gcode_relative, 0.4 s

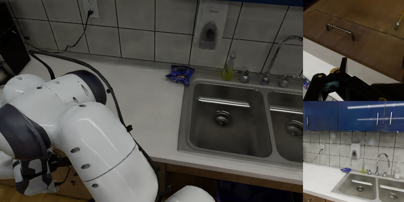R 340 404 176, 52 -43 -74, 1 86 -50, 86. Camera -115 8 1115, 67 11 -74, 16 -99 0

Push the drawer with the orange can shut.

M2
